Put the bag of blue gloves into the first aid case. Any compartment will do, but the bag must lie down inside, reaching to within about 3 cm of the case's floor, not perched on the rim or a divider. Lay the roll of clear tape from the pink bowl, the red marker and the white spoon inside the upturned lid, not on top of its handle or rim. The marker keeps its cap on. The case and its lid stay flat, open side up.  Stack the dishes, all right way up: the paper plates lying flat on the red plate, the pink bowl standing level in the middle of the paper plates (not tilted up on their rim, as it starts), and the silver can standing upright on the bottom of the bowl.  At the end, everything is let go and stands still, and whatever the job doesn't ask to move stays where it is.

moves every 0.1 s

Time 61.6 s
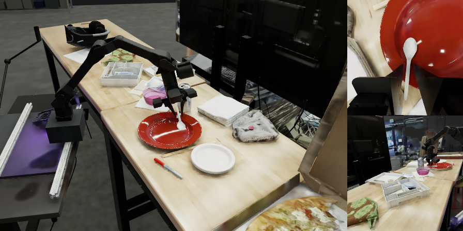C533 R509671515530592475406525478022

R503510497
R502508498
R501504500
R501503500
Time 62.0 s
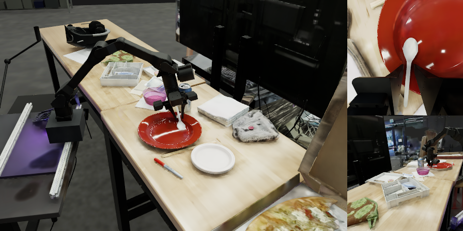C533 R510674514530592475406525478022

R501501499500500500477
R501501501500499500477
R500500501500500500491
R500500500500500500493
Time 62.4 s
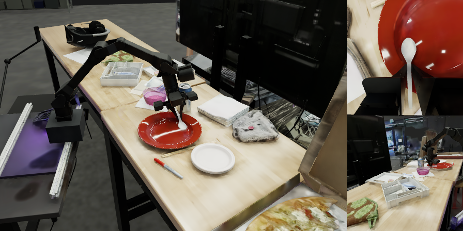C533 R510674514530592475406525477007

R500500500501500500493
R500500500500500500493
R500494500
R500488500
R500485499
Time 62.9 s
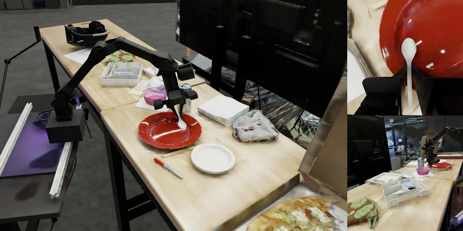C533 R510671514530592475406524477007

R500484500
R500484500
R500484500
R500491500
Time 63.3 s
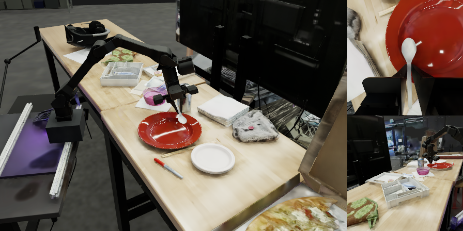C533 R510666514530592475406525477007

R500497500
hold
hold
R497478517500491500493
R483431554499472498493
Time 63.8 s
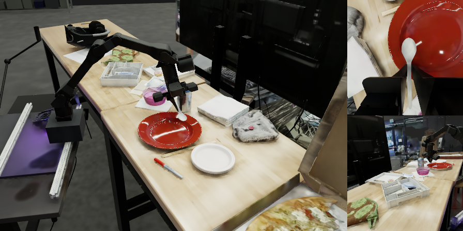C533 R509659519532592477408525469007

R465395582498456495493
R461409570498461495493
R478459531499482498493
R494493504500497500493
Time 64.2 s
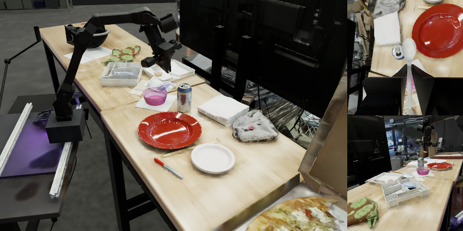C533 R499631540543590492429528435007

R501502499
R500500500
hold
hold
R502501505500497500493
